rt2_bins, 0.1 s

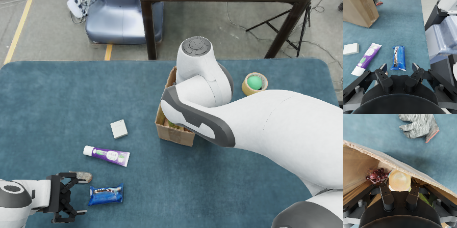R 619 -46 99, 0 0 -100, -96 -28 0, 60. L 287 271 74, 9 -57 -82, -98 -18 1, 78. Camera 255 -7 871, 39 2 -92, 6 -100 0

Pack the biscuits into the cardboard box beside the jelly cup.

0 128 128 128 128 128 128 194 128 128 128 128 128 128 20
